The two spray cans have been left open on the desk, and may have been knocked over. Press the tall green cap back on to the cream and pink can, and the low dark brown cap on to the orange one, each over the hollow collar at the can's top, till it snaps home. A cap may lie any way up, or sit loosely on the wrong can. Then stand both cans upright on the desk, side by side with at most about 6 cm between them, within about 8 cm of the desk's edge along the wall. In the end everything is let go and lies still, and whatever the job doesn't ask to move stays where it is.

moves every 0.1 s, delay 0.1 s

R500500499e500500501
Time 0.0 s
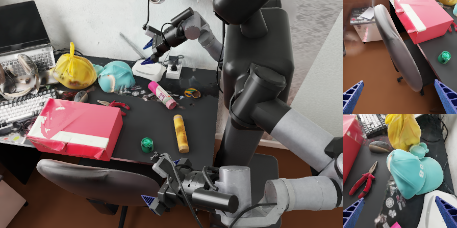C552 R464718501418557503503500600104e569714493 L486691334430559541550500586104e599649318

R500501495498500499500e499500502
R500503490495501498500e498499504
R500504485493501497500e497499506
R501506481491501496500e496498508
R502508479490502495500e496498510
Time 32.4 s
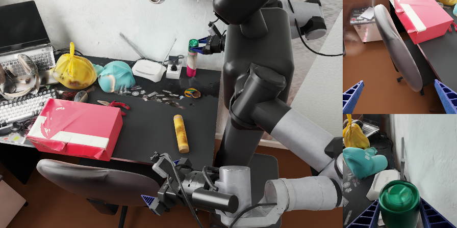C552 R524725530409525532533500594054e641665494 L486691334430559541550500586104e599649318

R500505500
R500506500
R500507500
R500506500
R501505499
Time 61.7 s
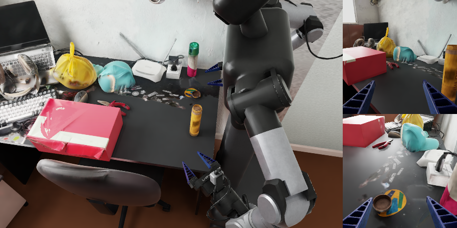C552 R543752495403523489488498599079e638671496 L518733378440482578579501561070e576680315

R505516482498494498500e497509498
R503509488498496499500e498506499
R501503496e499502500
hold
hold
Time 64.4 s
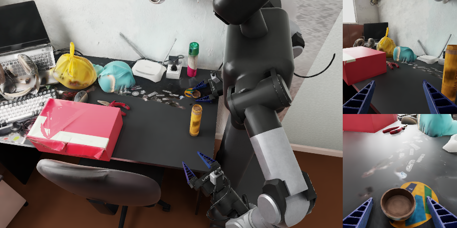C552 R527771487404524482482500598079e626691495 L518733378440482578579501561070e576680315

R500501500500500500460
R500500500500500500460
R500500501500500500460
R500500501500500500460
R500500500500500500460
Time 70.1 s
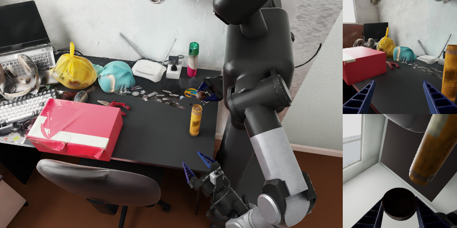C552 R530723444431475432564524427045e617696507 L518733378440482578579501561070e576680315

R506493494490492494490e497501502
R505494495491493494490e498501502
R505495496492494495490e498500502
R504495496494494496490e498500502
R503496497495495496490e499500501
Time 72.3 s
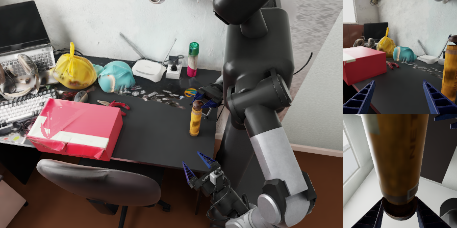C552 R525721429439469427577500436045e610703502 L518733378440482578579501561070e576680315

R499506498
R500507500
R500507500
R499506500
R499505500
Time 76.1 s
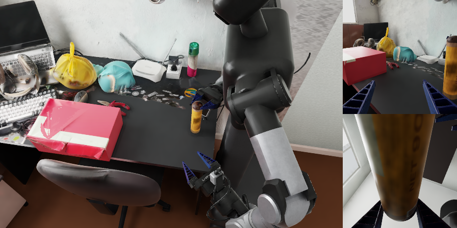C552 R525720428439468427577500436044e610703502 L518733378440482578579501561070e576680315

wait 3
R496495514500504500490
R493492528500508501490
R494495536500511501490
R497498536500512500490
R499500537501512499490
R499500524501508499490
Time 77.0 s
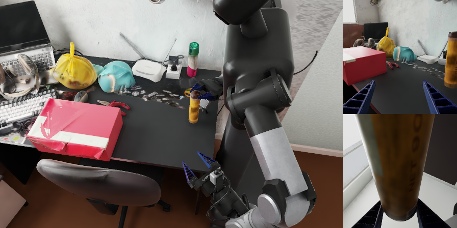C552 R522718445427467440564500423044e615699502 L518733378440482578579501561070e576680315

R501500524501507499490
R502499531501510499490
R503500537502512498490
R502500523501507499490
R503499524501507500490
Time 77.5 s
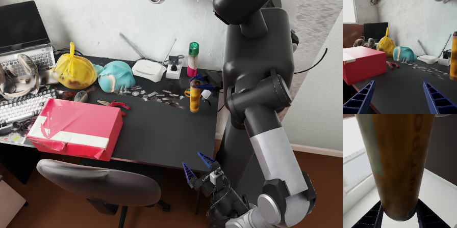C552 R523718459418470451551500414044e621694501 L518733378440482578579501561070e576680315

R504499532501510499490
R506500537502512498490
R504499523501507499490
R505498523501507500490
R507497531501510501490
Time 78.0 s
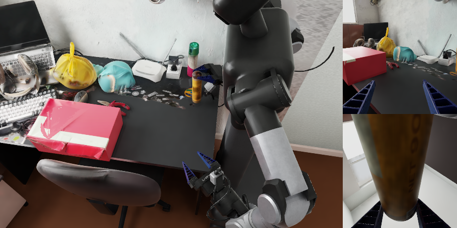C552 R525717473411471464538501407044e626690500 L518733378440482578579501561070e576680315

R509499537502512500490
R505500523501508499490
R507499523501508500490
R509497530501510501490
R511499536501512501490
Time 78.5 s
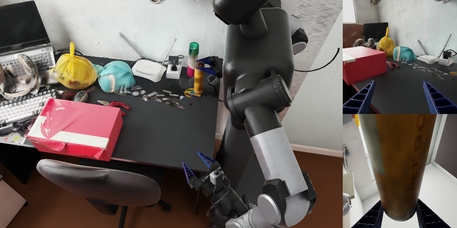C552 R529715486407471477523503403044e629687497 L518733378440482578579501561070e576680315

R507500522500508501490
R508500522500508501490
R512498530500511502490
R514498535500512502490
R508500521500507501490
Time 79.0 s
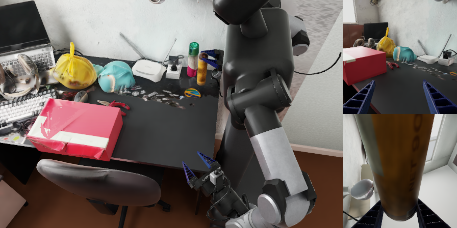C552 R534714501405468495505503400044e630686494 L518733378440482578579501561070e576680315

R509501521500508501490
R514500529499512502490
R516501533499513502490
R516505532499513501490
R515508531499514501490
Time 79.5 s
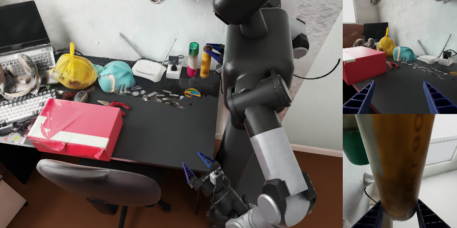C552 R541715517407465515484501401044e630687490 L518733378440482578579501561070e576680315

R513508526499512501490
R508512518500509500490
R504516511500507499490
R502515508499505499490
R502512507500504500490
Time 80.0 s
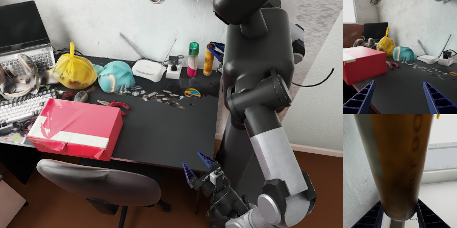C552 R545720525411465529469500405044e627691487 L518733378440482578579501561070e576680315

R501507504
R500507501
R500507501
R500507501
R500506500
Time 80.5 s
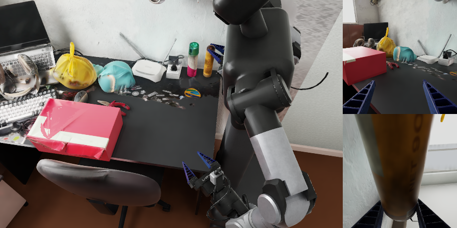C552 R545724526412465531467500406044e625694487 L518733378440482578579501561070e576680315

R500506500
R499507500
R499506500
R500504501
R500504501
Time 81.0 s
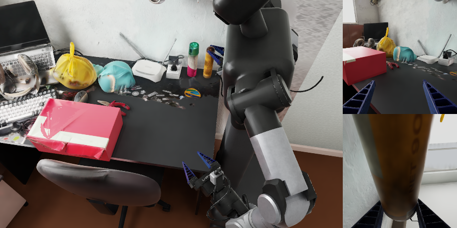C552 R545726526412464531467500406044e622697486 L518733378440482578579501561070e576680315

R500504500
R500504500
R500504500
R500504500
R499504500e501499504
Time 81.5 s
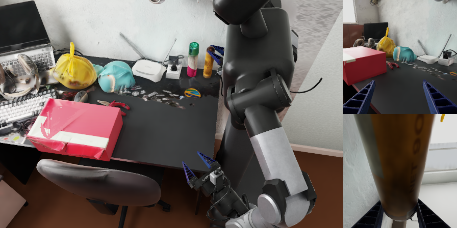C552 R545726526412464531467500406044e622697486 L518733378440482578579501561070e576680315

R499504500e501498504
R499504500
R500504500
R500504500
R500504500e501498503
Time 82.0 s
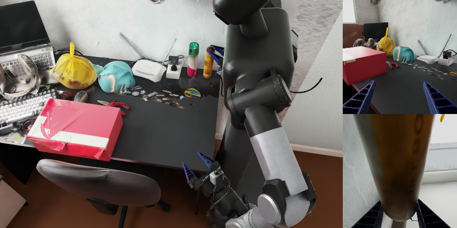C552 R545726526412464531467500406044e622697486 L518733378440482578579501561070e576680315

R499504500e502498504
R499504500
R499504500
R500504500
R500504500499500498526
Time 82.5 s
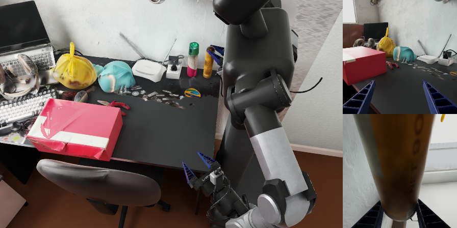C552 R545726526412464531467500406044e622697486 L518733378440482578579501561070e576680315

R500504500499501498526
R500502500499500499522
R500498500500500501505
hold
hold
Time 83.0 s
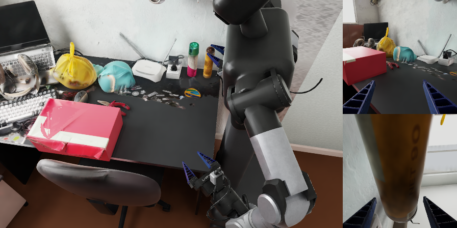C552 R545727526412466532466499406069e623696485 L518733378440482578579501561070e576680315

hold
R506491498
R511484496
R516479494500500500500
R517476493501499501500e519478500
R516480494e516480502
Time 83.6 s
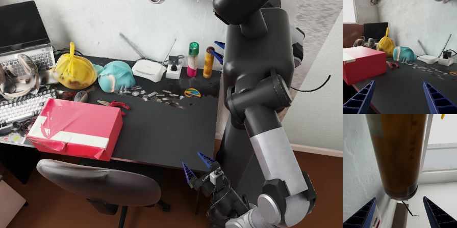C552 R550720525412465532466500406069e627692483 L518733378440482578579501561070e576680315

R513483495
R507491498
R502497500
hold
hold
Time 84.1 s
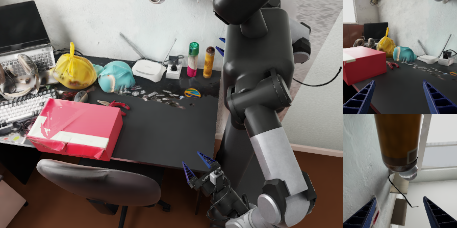C552 R554715523412464531467500406069e632686483 L518733378440482578579501561070e576680315

hold
hold
hold
hold
hold
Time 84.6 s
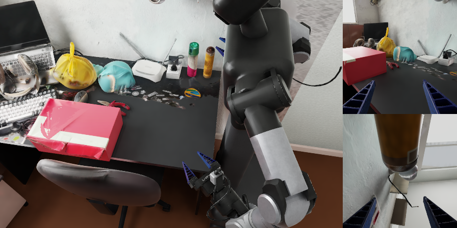C552 R554715523412464531467500406069e632686483 L518733378440482578579501561070e576680315

hold
hold
hold
hold
hold
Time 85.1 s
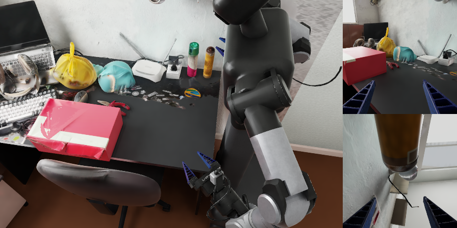C552 R554715523412464531467500406069e632686483 L518733378440482578579501561070e576680315

done
